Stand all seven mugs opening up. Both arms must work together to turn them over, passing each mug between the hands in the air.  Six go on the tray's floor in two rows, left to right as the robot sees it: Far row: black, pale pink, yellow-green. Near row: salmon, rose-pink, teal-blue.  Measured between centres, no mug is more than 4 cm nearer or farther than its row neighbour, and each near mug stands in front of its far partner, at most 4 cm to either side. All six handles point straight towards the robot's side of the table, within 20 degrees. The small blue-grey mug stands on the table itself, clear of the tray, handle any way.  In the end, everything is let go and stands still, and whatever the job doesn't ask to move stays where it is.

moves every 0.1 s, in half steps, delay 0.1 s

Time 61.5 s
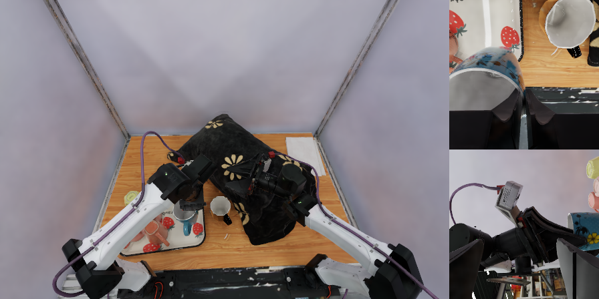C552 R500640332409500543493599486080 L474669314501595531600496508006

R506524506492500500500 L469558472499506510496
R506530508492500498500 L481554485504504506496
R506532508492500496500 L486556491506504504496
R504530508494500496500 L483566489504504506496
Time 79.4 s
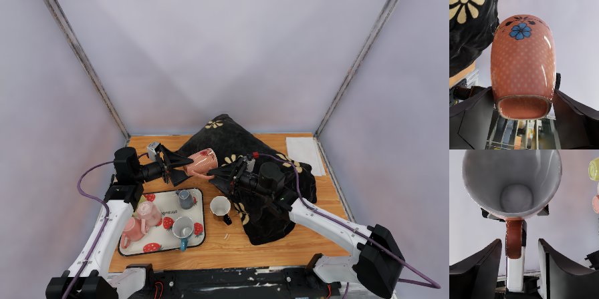C552 R486641334410504544495598482040 L471641342585515550507402517064

R490494495504500500460
R492498494504500500475
R490500491504498498487
R490500491506498498487
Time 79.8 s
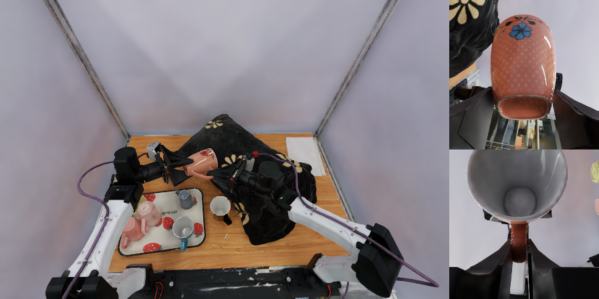C552 R485641335411503545495598482013 L471641342585515550508402516064

R492500492506498498487
R492500492 L500502500498502500522
R492500494 L500502500498502500522
R492500494 L500502500498502500521
R500486498
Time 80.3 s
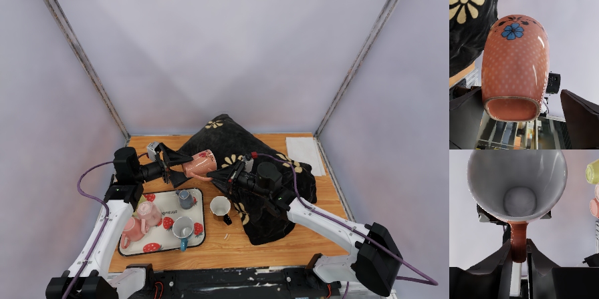C552 R484643334411505545498599483013 L471641342585515550507402517085

R502484498
R502484498
R502484498
R502484498 L475496485
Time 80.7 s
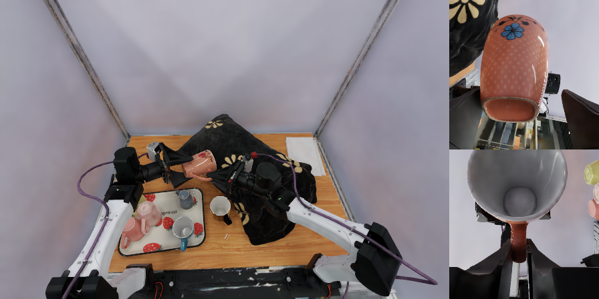C552 R484643334411505545498599484013 L471641342585515550507402518085

R502484498 L450492471
R502486498 L454494471
R502486498 L444494461
R502486498 L443494449
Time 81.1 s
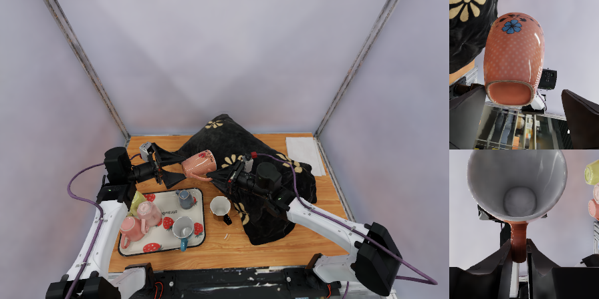C552 R484643334411505545498599484013 L464639340585514550507402517085

R502486498543498484490 L446508455495504510500
R502486500584498463490 L454524465491504520500
R502486500623498445490 L470550468482508531500
R504488500642498432490 L467576472472508539500
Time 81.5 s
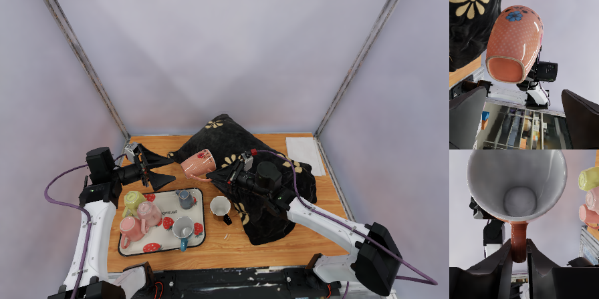C552 R484642334410503544509599510013 L456636337584520550514402514085

R513512479614498438490 L458596470466506542500
R526534457579500444490 L454602465463504548500
R539546440549502453490 L458596460465504548500
R550560435534504456490 L460584460467504546500
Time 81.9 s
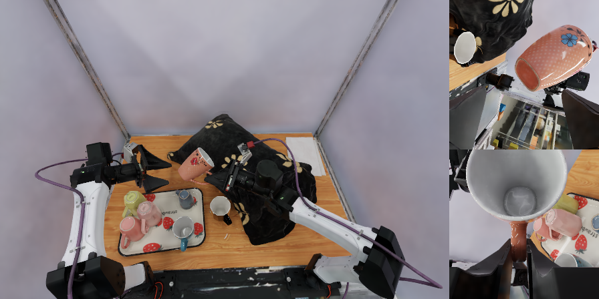C552 R484642328409505541529579554013 L450646336579541545533409525085

R547572441524506457490 L464572462472504543500
R547586445518508457490 L462568466472504541500
R547592445517510455490 L460568470472504541500
R547590448514510457490 L459566472472502539500
